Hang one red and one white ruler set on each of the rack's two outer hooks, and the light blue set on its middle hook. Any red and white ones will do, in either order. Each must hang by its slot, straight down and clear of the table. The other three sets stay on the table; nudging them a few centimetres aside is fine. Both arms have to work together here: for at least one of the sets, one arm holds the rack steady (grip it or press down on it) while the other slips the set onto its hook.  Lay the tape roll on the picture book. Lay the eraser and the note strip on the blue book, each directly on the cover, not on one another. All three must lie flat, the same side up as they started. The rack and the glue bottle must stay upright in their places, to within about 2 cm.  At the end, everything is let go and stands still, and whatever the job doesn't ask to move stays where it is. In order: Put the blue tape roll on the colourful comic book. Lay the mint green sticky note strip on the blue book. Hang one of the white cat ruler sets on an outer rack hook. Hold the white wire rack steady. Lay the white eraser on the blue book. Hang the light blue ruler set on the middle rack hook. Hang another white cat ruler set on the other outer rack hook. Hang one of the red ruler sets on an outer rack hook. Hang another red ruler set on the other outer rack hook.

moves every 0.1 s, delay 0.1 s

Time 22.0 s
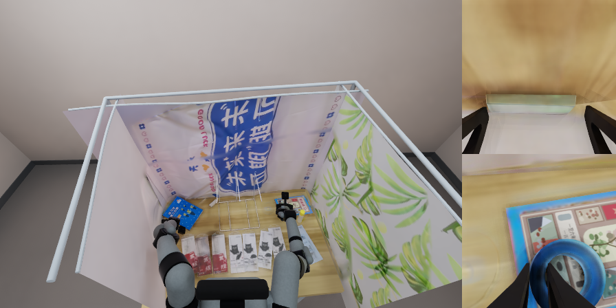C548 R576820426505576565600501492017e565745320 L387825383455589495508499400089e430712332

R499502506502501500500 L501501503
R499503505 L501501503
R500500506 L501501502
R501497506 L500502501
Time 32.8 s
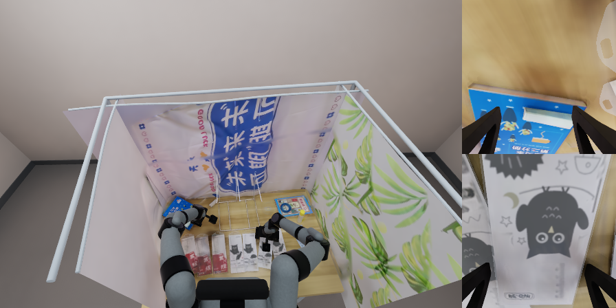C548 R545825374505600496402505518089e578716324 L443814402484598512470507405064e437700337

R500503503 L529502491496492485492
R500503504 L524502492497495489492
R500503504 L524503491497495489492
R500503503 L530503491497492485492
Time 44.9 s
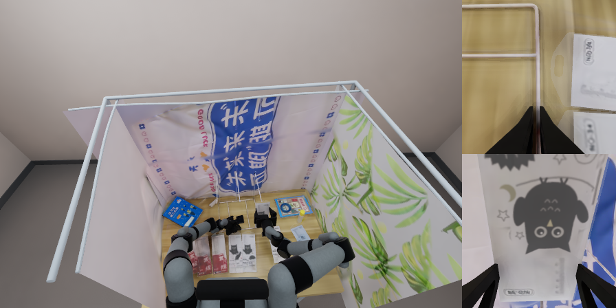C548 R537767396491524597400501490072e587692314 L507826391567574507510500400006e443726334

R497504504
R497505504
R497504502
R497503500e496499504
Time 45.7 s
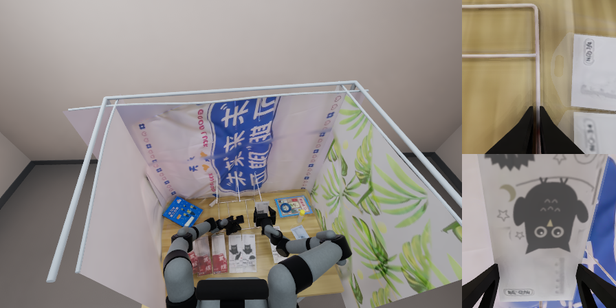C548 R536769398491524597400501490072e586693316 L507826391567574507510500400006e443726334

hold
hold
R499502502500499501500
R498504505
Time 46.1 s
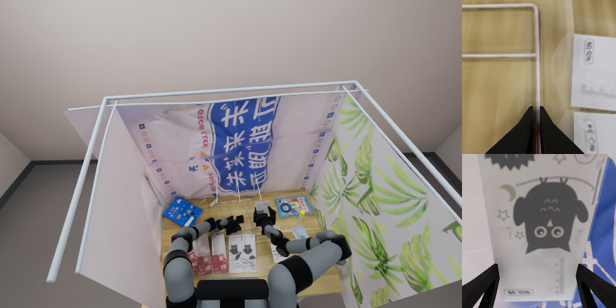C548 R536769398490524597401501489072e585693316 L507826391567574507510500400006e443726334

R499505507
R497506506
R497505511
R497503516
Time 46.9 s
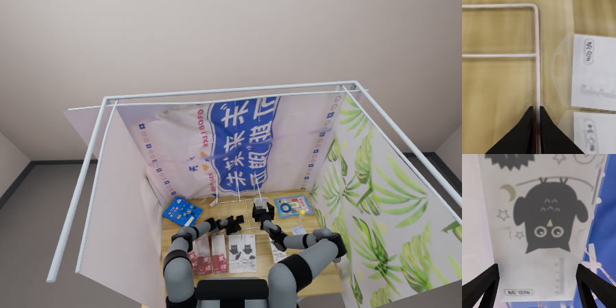C548 R535769405489523597401500488074e584696319 L507826391567574507510500400006e443726334

R501503499499500499513
R502502499
hold
hold
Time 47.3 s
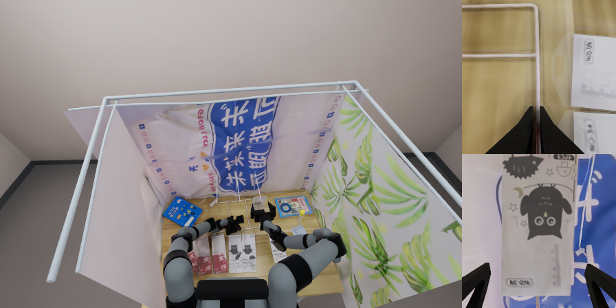C548 R534770405488523596401500488089e584696319 L507826391567574507510500400006e443726334

hold
hold
hold
R503498486 L500500500500500500514
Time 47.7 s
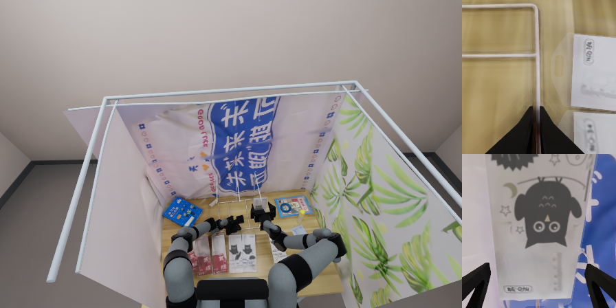C548 R534770405488524596401500488089e584695319 L507826391567574507510500400006e443726334

R507496471498500500500 L500500500500500500513
R509496462 L500500500500500500509
R521499474495499499500
R528506481492498498500
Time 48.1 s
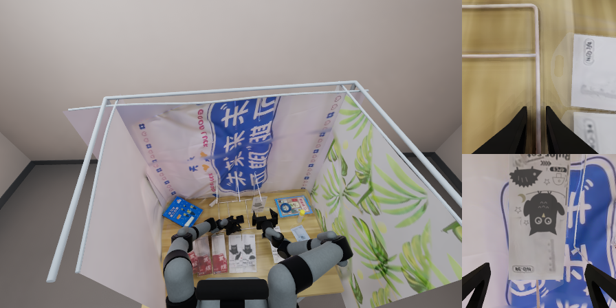C548 R536771394487528595401500487089e587692314 L507826391567574507510500400017e443726334

R531510484490499497500
R530513483489499497500 L497491503500498500528
R528513484488497497500 L495482506500495500528
R531513484488498497500 L492477509501494500516
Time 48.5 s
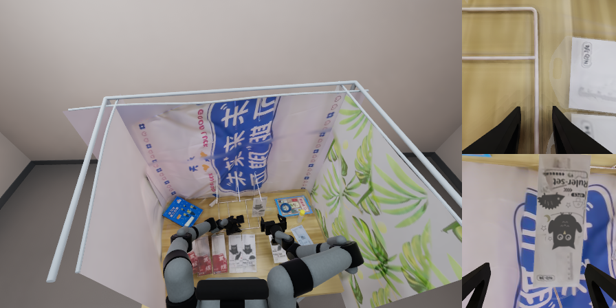C548 R548776387486542590401502483089e590686308 L507824391568573507511499401036e441725334

R532514484488498497500 L485486515501491501500
R531514484488498497500 L481496517500489501500
R532514485489498497500e507494483 L482500516500488501500
R532514485489498497500e507495485 L483499517500487500500
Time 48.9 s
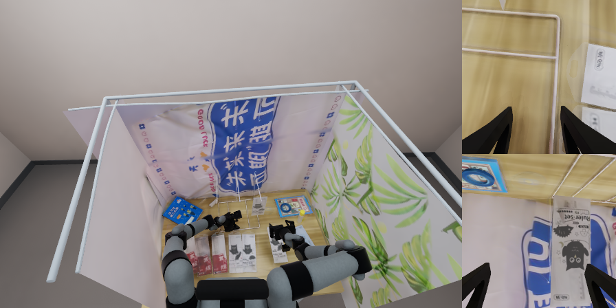C548 R558782380484558580402502479089e592681302 L503819396566574515523500403044e437721334

R533515484488498497500 L484499517500486500500
R531516482487498496500 L485500516500487500500
R532514484488498496500 L486500515500488500500
R531513486489498497500 L485500516500487500500
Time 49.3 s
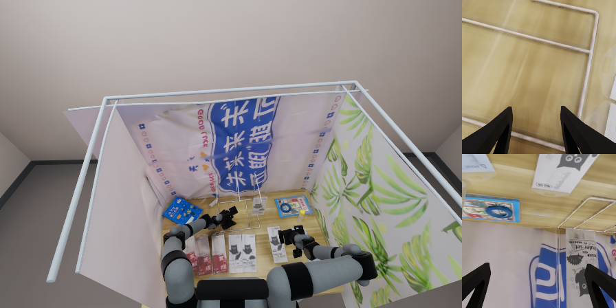C548 R570789373485572568403503475089e594680299 L497819403562574527539500408044e435721334

R531513486489498497500 L484500516500487500500
R530514485488498497500 L483500516500487500500
R529514485488498497500 L483500516500487501500
R528513487489498497500 L482500516500487501500
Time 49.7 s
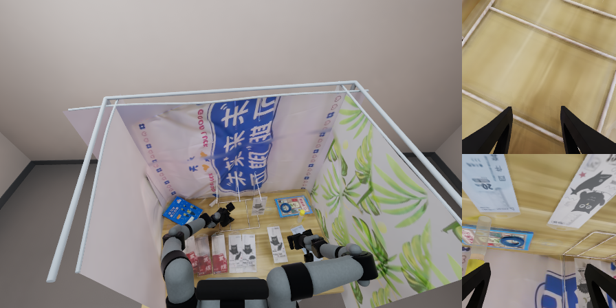C548 R583795366487583554404503472089e593680299 L493818408558573537554500416044e435722334

R526514487489497498500 L482500516500487500500
R525515487488497498500 L482501516499487500500
R526517484487497498500 L482501516499487501500
R525517485488497498500 L489501510500492501500
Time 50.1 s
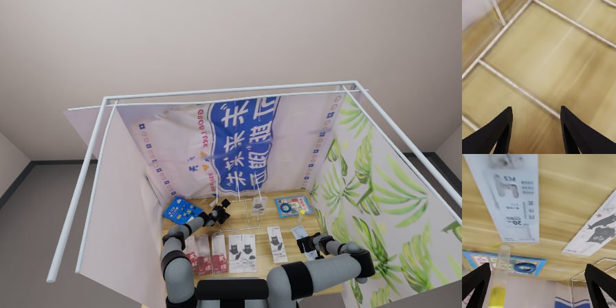C548 R596800360489591539405502469089e593682301 L485818415550574546568500426044e435723334

R525518486488497497500 L499500503
R521517487490497498500
R515519490492497499500
R511520492494498499500
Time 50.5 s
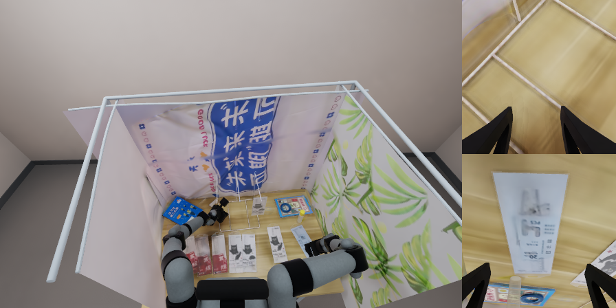C548 R606807355492596525406501466089e592687306 L483818416548574548571500429044e435723334

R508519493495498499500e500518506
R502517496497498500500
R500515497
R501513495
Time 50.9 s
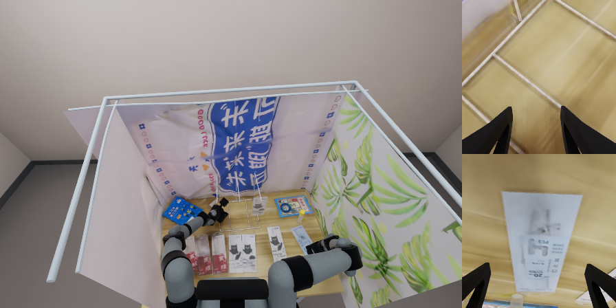C548 R609813354493598520407501464089e592693308 L483818416547574548571500430044e435723334

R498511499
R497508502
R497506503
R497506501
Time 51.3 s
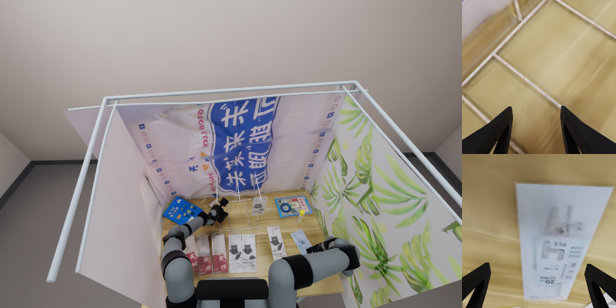C548 R610817352494598519407501464089e591696309 L483818416547574548571500430044e435723334

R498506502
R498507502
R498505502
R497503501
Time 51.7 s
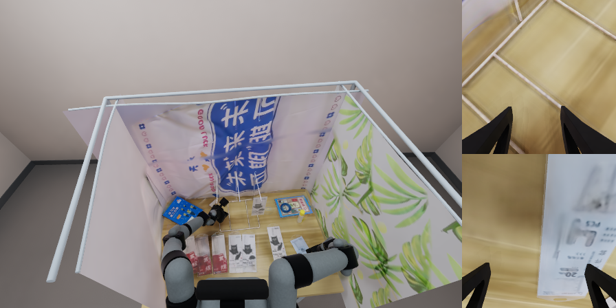C548 R610819352494598519406501465089e591698310 L483818416547574548571500430044e435723334

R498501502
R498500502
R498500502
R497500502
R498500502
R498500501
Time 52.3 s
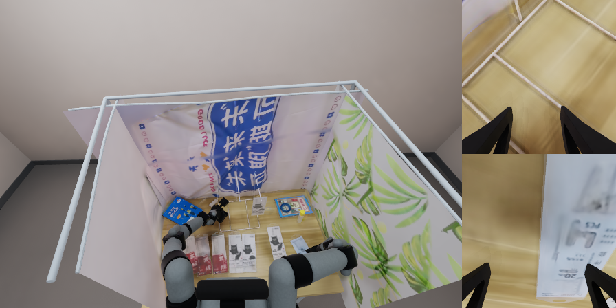C548 R610820352493598519407500464089e591698310 L483818416547574548571500430044e435723334

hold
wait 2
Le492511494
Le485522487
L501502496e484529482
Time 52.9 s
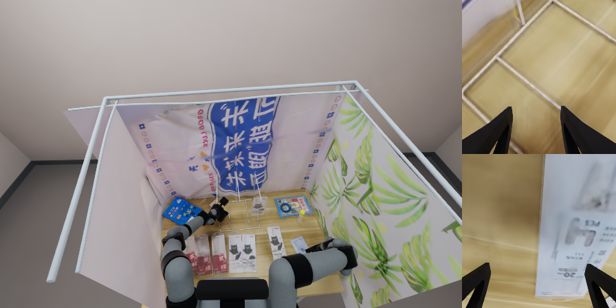C548 R609820352493598519407500464089e591698310 L484817418547573549572500430044e434726333

L495508494e488533479
L493507495e491535476
L495502498e495537474
L492500501e500539472
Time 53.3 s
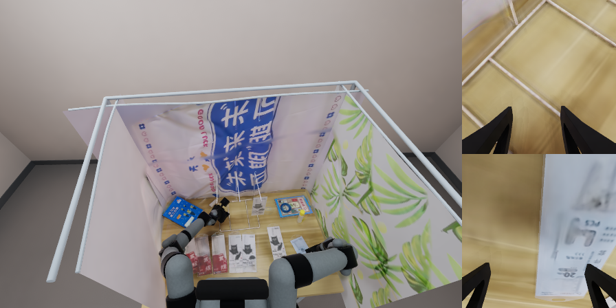C548 R609820352493598519407500464089e591698310 L486818416549573547571499429044e431735327

L488500503e505540471
L488500503500497502500e511540471
L488500503500497501500e517540470
L486500503500497501500e523539470
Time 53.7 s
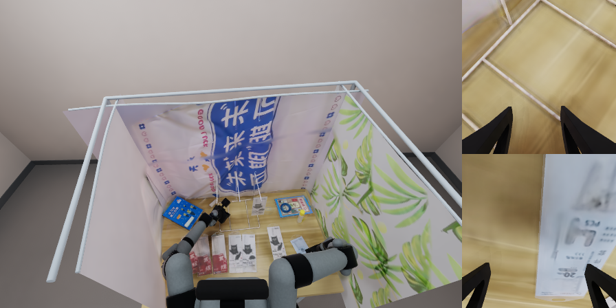C548 R609820352493598519407500464089e591698310 L487819416549573547570499428044e433746320

L484501502500496502500e529538470
L486502500500497502500e535536470
L488502500499497501500e541533472
L487502500499497501500e547530474
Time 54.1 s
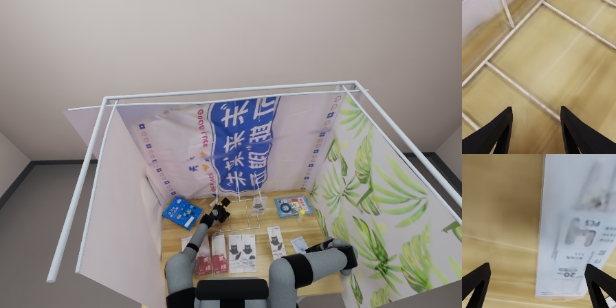C548 R609820352493598519407500464089e591698310 L487818416549573547569500428044e439755314

L484503500499496502500e552527475
L480504499498495502500e557524476
L477506497497494502500
L475507496497494502500
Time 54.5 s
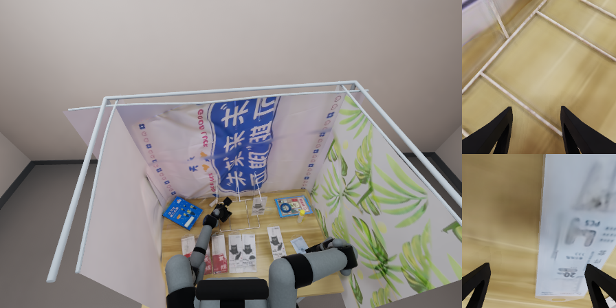C548 R609820352493598519407500464089e591698310 L490817417551572547568500427044e449760310

L473507497497495503500e530511486
L472508497497495504500e530511486
L475508496497494503500
L477507495497494502500
